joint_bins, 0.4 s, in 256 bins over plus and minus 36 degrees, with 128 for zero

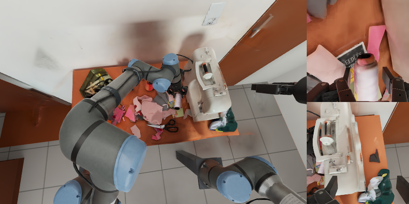R joints -73 -55 -111 -77 83 15, 376 -412 421, 46 0 -89, -1 -100 -1, 88. L joints -119 -133 -77 -69 66 -12, 484 -201 29, -33 -29 -90, -21 -90 37, 52. Camera 223 1 806, 28 -4 -96, -5 -100 2

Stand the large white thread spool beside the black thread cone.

128 128 128 128 128 128 255 128 129 128 127 129 128 28
